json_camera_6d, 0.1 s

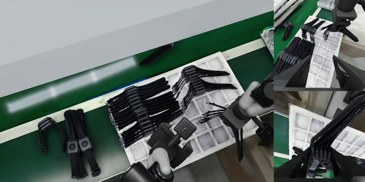R 310 87 810, -1 32 95, -74 64 -22, 51. L 124 131 727, 51 -26 82, 71 66 -23, 64. Camera 891, 0 -33 -94
{"right": {"position": [0.310, 0.087, 0.810], "rotation": [0.673, 0.702, -0.232, -0.739, 0.635, -0.223], "gripper": 0.051}, "left": {"position": [0.124, 0.131, 0.727], "rotation": [0.478, -0.704, -0.524, 0.714, 0.660, -0.235], "gripper": 0.064}}

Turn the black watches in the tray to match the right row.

{"right": {"position": [0.302, 0.085, 0.816], "rotation": [0.812, 0.550, -0.195, -0.584, 0.767, -0.268], "gripper": 0.045}, "left": {"position": [0.124, 0.133, 0.728], "rotation": [0.486, -0.704, -0.518, 0.712, 0.663, -0.233], "gripper": 0.065}}
